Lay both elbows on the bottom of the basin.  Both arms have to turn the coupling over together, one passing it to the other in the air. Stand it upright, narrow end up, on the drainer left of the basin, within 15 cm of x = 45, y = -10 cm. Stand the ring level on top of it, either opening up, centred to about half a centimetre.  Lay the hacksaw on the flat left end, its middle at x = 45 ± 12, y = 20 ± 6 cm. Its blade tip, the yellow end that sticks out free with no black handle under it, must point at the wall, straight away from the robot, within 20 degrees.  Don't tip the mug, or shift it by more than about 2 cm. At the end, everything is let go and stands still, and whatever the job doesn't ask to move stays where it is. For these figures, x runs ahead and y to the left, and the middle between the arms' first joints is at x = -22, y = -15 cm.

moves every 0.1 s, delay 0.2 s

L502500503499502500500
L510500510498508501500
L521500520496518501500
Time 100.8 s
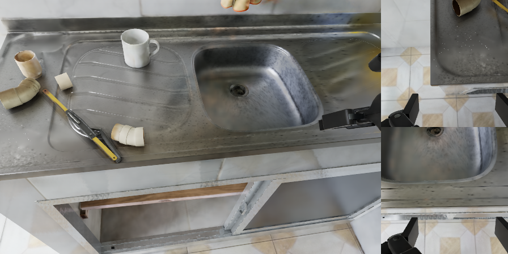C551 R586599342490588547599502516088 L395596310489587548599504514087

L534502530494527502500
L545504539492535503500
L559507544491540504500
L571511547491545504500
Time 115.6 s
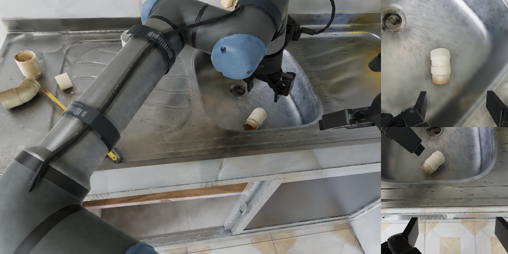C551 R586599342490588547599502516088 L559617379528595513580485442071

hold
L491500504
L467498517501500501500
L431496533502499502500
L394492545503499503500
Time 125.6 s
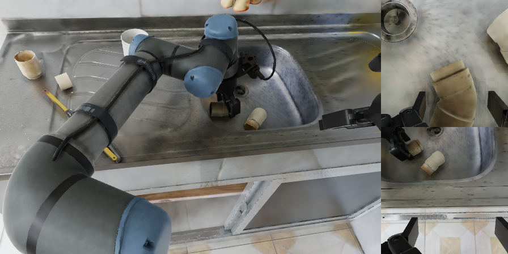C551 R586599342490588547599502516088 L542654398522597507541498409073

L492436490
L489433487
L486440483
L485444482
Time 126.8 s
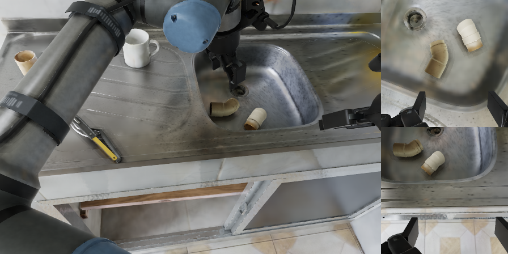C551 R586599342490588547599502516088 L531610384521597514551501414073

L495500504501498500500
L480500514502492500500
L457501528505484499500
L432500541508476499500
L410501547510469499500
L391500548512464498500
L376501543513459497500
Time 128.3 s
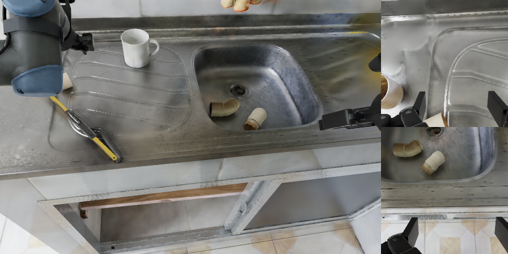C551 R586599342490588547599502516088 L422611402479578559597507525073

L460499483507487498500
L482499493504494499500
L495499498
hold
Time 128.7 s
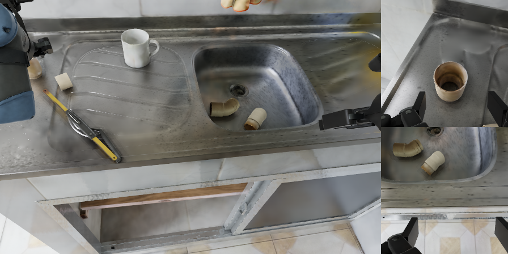C551 R586599342490588547599502516088 L401611394465571561587500549073

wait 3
L498502504
L496505507
L494508510
L494509510
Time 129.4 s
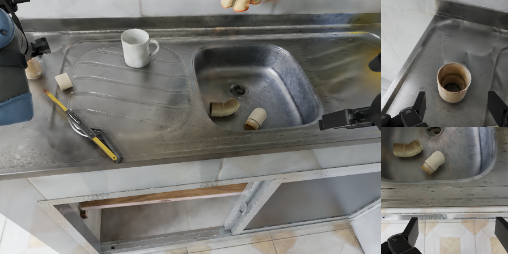C551 R586599342490588547599502516088 L400611394465571562587500549073

L494510510
L495510510
L495510510
L495510510
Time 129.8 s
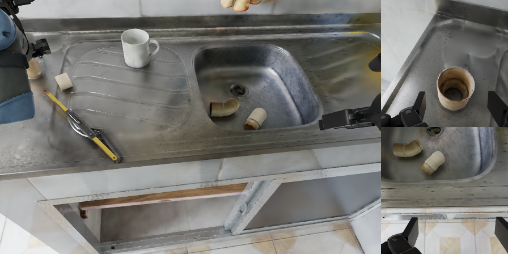C551 R586599342490588547599502516088 L398615397465571562587500550073

L494511510
L495510509
L496509508
L496507507
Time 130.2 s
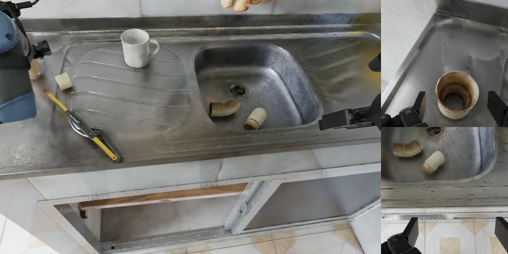C551 R586599342490588547599502516088 L396618401465571562587500550073

L497505505499500501460
L498503504499500501460
L499502502500500500460
L500501501500500500460
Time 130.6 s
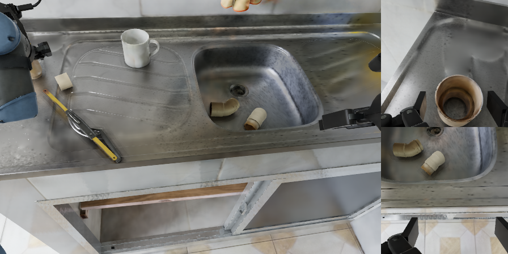C551 R586599342490588547599502516088 L395620403465571561587500550064

L500501500500500500460
L500502500499500500460
L500498500500500500460
L500493500
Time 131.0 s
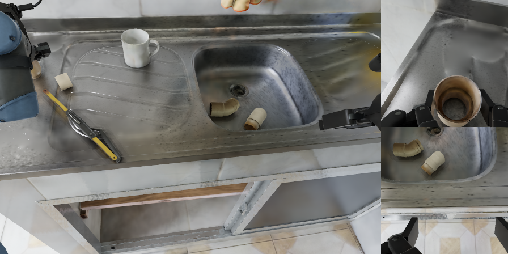C551 R586599342490588547599502516088 L394620403465571561587500550053

L500476500
L500459500
L515452489499498493490
L530455477498495487490
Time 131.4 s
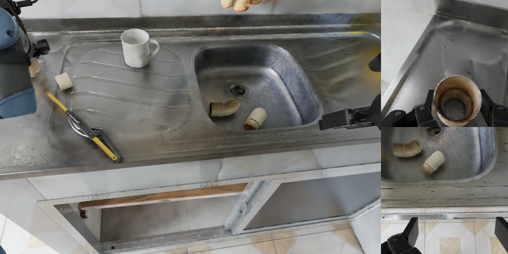C551 R586599342490588547599502516088 L395616403465571561587500550053

L527472480498496489490
L512486491500498496490
hold
hold
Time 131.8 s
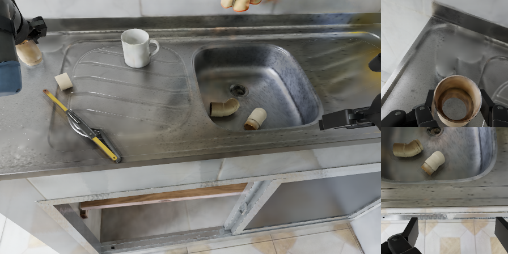C551 R586599342490588547599502516088 L402603398471576559584491553053

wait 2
L502499499500500498490
L508501496499498492490
L517503491498496484490
L526503485498494476490
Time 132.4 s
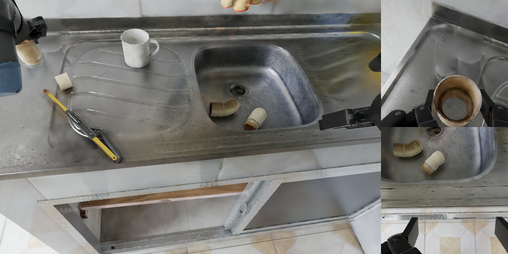C551 R586599342490588547599502516088 L402603398471575559584491553053

L534501478497491470490
L542498472495488464490
L548493466492485459490
L552486463490484456490
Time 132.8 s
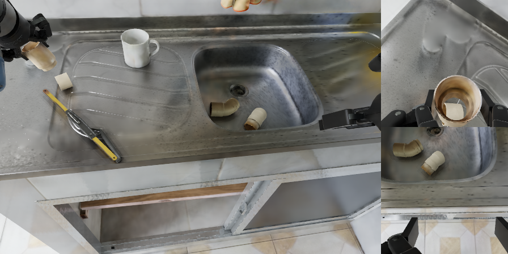C551 R586599342490588547599502516088 L411604393488582556576471559053

L553479460487482455490
L553473460485481455490
L550467462483480457490
L545463465483482460490
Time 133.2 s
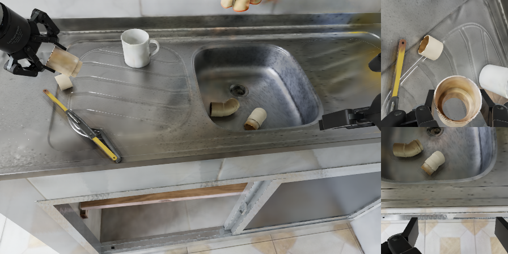C551 R586599342490588547599502516088 L430600381523584549539446575053

L538463470484484464490
L530464475486486470490
L522472482489489478490
L513483489492494486490
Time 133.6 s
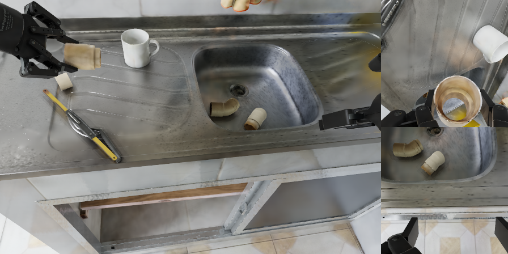C551 R586599342490588547599502516088 L449586368557570543488456589053

L505492496497498494490
L501498499
hold
hold
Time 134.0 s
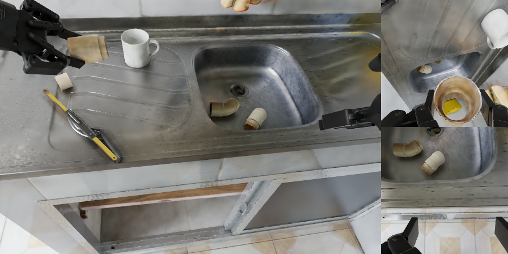C551 R586599342490588547599502516088 L453580364565564542474467591053

hold
R498499502
R492498506501502503500
R482495513502504506500
R472492519503506510500
R462490525503507513500
R454487529504508517500
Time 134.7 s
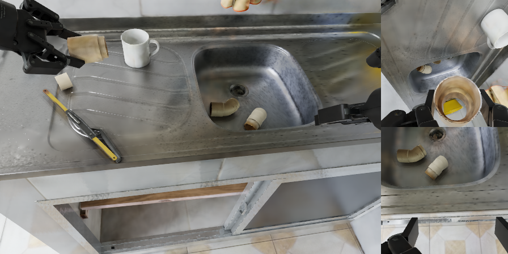C551 R582598345487586549599507513088 L453580364565564542475466591053

R446486531503509520500
R439484531503509522500
R432483531501509524500
R426481529500509526500
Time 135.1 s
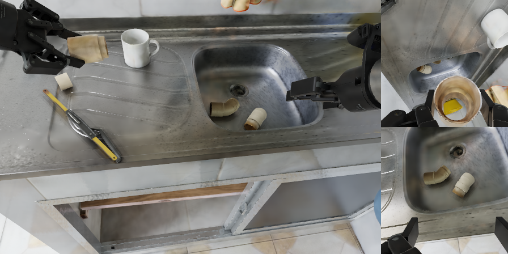C551 R565593354475581554596528504088 L453580364565564542475466591053

R423481526498509528500
R420480521497508529500
R420481516495507529500
R419481511493506529500
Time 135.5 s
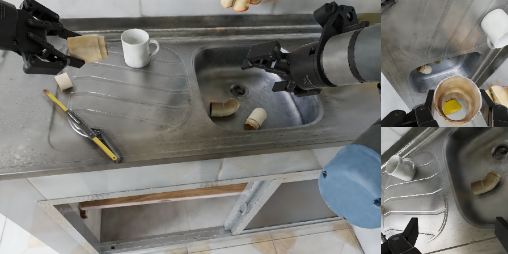C551 R538587363456570556582557493088 L453580364565564542475466591053

R421482506492505529500
R424483501491503528500
R428485496490502526500
R434486493489501524500
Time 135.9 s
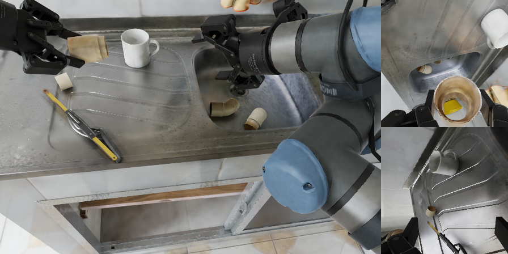C551 R509580366437556554555581480088 L453580364565564542475466591053

R440488490489500522500
R447490489490499520500
R455492489491498517500
R464493490492499513500
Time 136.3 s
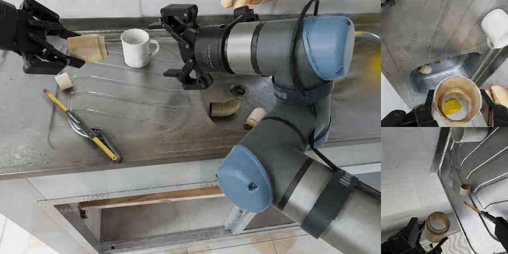C551 R486575362423542548529590467088 L453580364565564542475466591053

R474495492494499509500
R484497494496499506500
R493499498499499503500
R498500499
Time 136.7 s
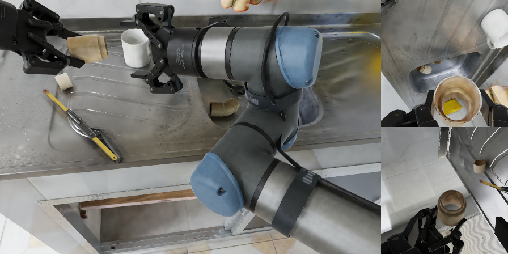C551 R474573359417535543516590459088 L453580364565564542475466591053

hold
hold
hold
hold
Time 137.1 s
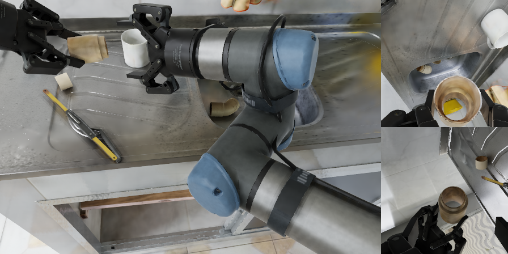C551 R473572358416533542515590458088 L453580364565564542475466591053

R495502502500500499490
R490503504499501499490
R486504506499501499491
R487504506
R487504506
R487504506
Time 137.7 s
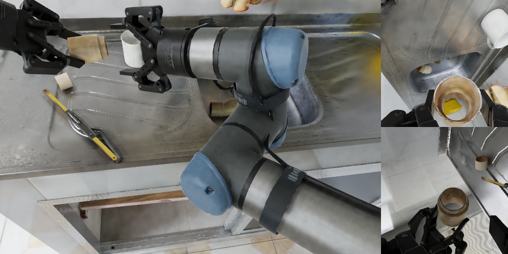C551 R470574359416534543515589458078 L453580364565564542475466591053

R487504507
R488504507
R488504507
R487504507
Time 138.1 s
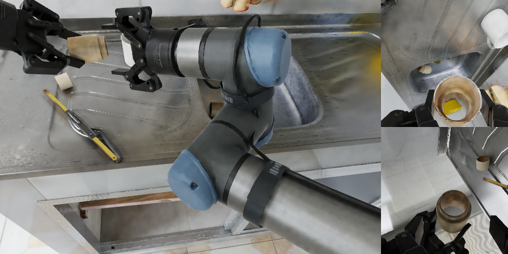C551 R465576362417535543515589458078 L453580364565564542475466591053

R487505507
R487505507
R488505506
R487504507
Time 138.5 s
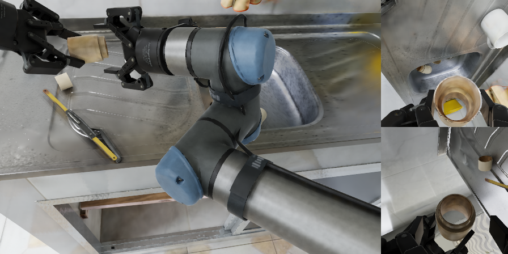C551 R461577364417535543515589458078 L453580364565564542475466591053

R489503506
R491502505
R495502503500500500460
R496501502500500500460
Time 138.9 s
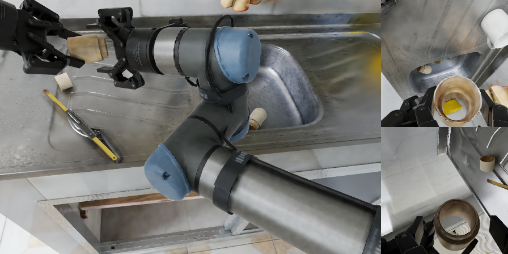C551 R457579366417535543515589458078 L453580364565564542475466591053

R498500501500500500460
R499499500500500500460
R499499500500500500460
R499499500500500500460
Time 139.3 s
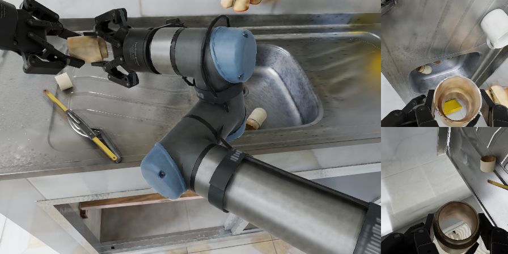C551 R456580367417535543515589458053 L453580364565564542475466591053

R499499500500500500460
hold
L500500500500500500525
L500500500500500500525
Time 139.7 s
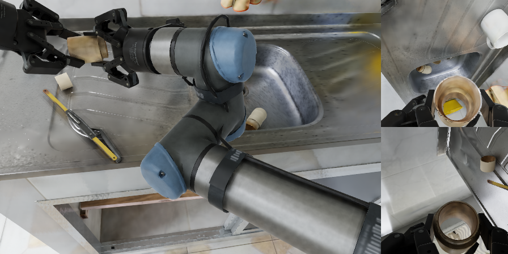C551 R456580367417535543515589458053 L453580364565564542475466591053

L500500500500500500525
L500500500500500500519
R510493502 L492492495500500500507
R520486505 L483484490
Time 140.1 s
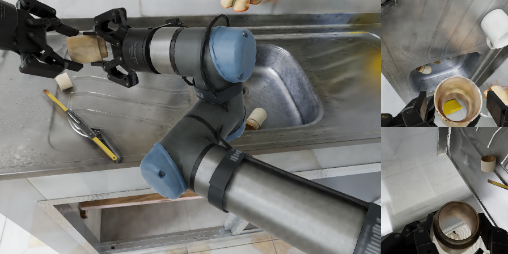C551 R456579367417535543515589458053 L453580364565564542475466591071

R537474508 L470471482
R545466510 L463465478
R534475507 L473474484
R515487503 L488488494
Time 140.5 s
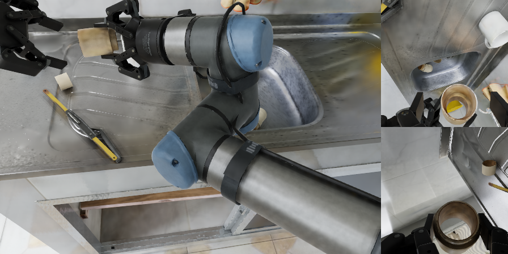C551 R463574369417535543516589457053 L447573360565564542475467591078

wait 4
R501503502501500499490
R501512507503501494490
R502527514505503486490
R503542521508504477490
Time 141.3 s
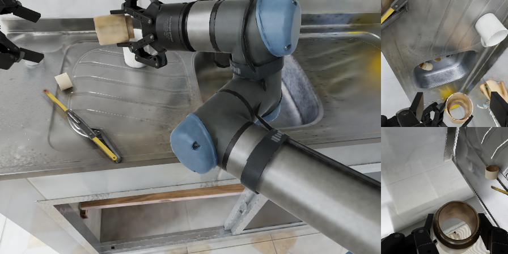C551 R469570371417535543516589458053 L442569357565564542475466591078

R506552524510503470490
R511558525512502464490
R517561524512500459490
R523559521512498456490
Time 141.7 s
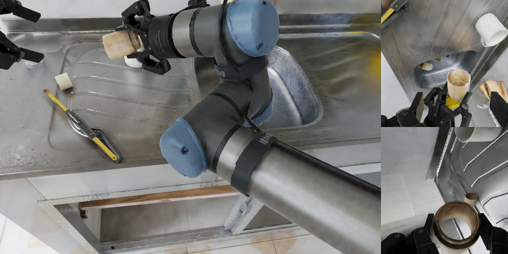C551 R471585378432552551540586467053 L442569357565564542475466591078

R528555518511495454490
R530547514510492453490
R530538511509491454490
R527528508507490458490
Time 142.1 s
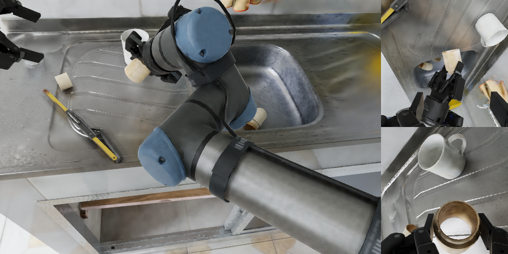C551 R479605386464571560581556482053 L442569357565564542475466591078

R524520506506491465490
R518512504504492473490
R511507503502495483490
R504505501500498492490
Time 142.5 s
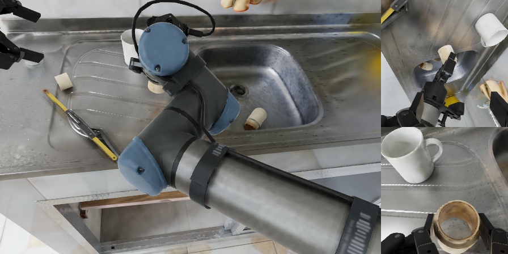C551 R489615389493575566599512497053 L442569357565564542475466591078

R501502501
hold
hold
hold
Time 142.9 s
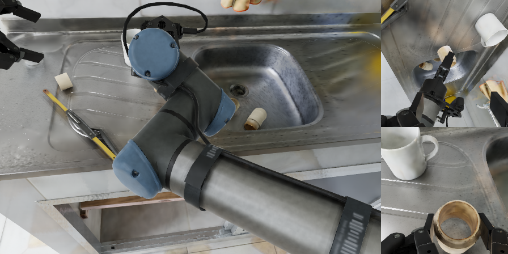C551 R491616389499574567600501500053 L442569357565564542475466591078

R500505500503500499490
R500508501506500499490
R500512501506500499490
R500511501503500499490
R500513500
R499513499
